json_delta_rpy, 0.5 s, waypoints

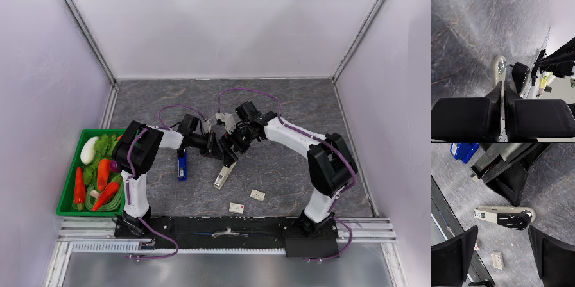R 262 -21 102, 0 63 -78, 80 -46 -38, 81. L 287 9 39, 1 -87 -49, -25 -48 84, 0. Camera -161 14 954, 48 2 -87, 1 -100 -2

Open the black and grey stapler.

{"right": {"position": {"x": 5.3, "y": 0.6, "z": -20.0}, "rotation": {"roll": 0.5, "pitch": -0.6, "yaw": 1.1}}, "left": {"position": {"x": -5.5, "y": -12.2, "z": -7.3}, "rotation": {"roll": 0.6, "pitch": 0.3, "yaw": -1.9}}}
